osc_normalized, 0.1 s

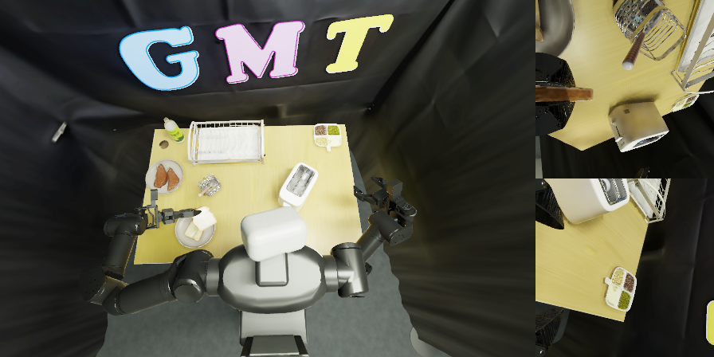R 383 -436 237, 76 32 -57, 39 -92 0, 92. L 276 343 159, 22 -88 -43, -38 -48 79, 11. Camera 35 6 1287, 34 0 -94, -3 -100 -1

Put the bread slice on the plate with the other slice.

[0.000, 0.000, 0.000, 0.000, 0.000, 0.000, -1.00, -0.029, 0.058, -0.040, -0.008, 0.022, -0.009, 0.88]
